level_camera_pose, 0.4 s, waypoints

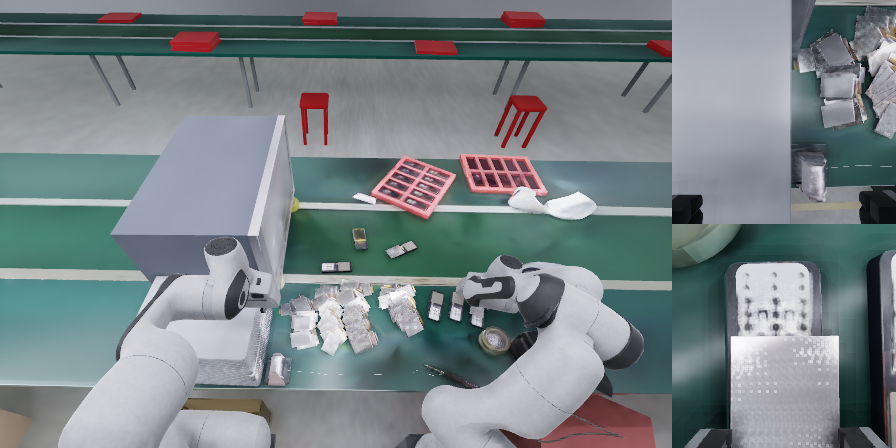R 564 1108 587, -3 100 0, -93 -3 38, 49. L -250 830 421, 1 100 -3, 100 -1 -2, 78. Camera 1131, 0 74 67, 100 -1 0
R641777397497600500407497538049 L437707355501600497600499498078

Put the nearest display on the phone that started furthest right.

R642778396500600500406500535046
